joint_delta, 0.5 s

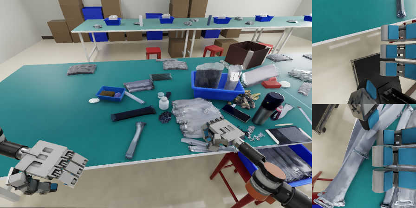R joints 111 -75 42 84 -47 -21 -107, 534 -275 19, -6 3 -100, -98 18 6, 0, tips -98 -72 131, -84 -88 118, -50 -87 89, -26 -102 86. L joints -139 -26 -24 97 20 71 105, 310 350 81, 4 -3 -100, 31 -95 4, 19, tips -99 69 133, -89 99 125, -63 115 123, -36 126 115. Torso joints 487. Base. Head 0 41. Camera 126 1 652, 75 0 -66, 0 -100 1

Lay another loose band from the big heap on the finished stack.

R517519476527535472490500t500500500r500500500 L500500500500500500500501t500501499i500500500m500500500r500500500 B500500500
